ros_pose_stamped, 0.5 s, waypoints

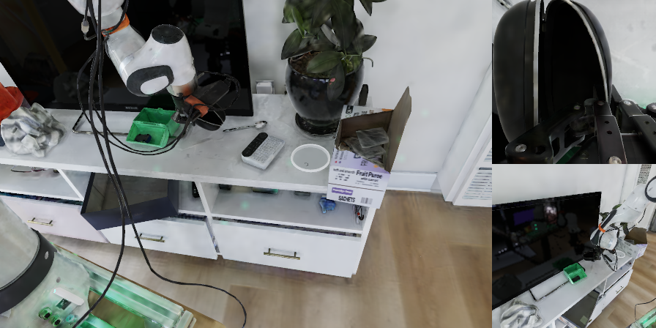R 596 80 98, 23 20 -95, -93 33 -16, 8. Camera -35 -472 701, 60 36 -71, 41 -90 -11
pose: {position: {x: 0.5955, y: 0.0804, z: 0.0977}, orientation: {x: -0.579, y: 0.800, z: 0.013, w: 0.154}}
gripper: {position: 0.0076}

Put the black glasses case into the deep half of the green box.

pose: {position: {x: 0.5573, y: 0.1856, z: 0.1505}, orientation: {x: -0.725, y: 0.677, z: 0.079, w: 0.100}}
gripper: {position: 0.0000}
